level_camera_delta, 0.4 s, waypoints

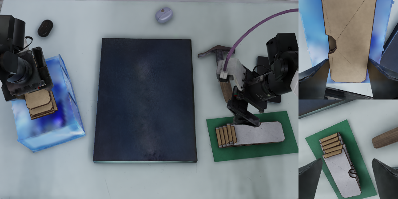R 237 763 302, -53 85 7, 29 11 95, 83. L -293 713 330, -11 93 35, 94 -2 34, 62. Camera 880, 0 92 39, 100 0 0

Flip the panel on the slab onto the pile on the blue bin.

R537525461506465479501 L499509494497500502488
